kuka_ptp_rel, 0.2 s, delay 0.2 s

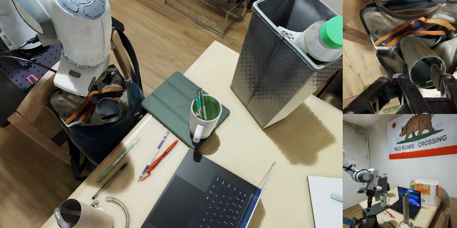R joints -6 7 1 -131 -7 123 23, 446 -55 188, -27 -6 -96, 38 91 -17, 37. Camera 837 -195 758, -28 34 -90, 78 62 -1

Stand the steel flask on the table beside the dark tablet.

PTP_REL {A1 -0.06, A2 -0.15, A3 0.03, A4 -0.10, A5 0.33, A6 0.10, A7 -0.12}
GRIP(34.4)
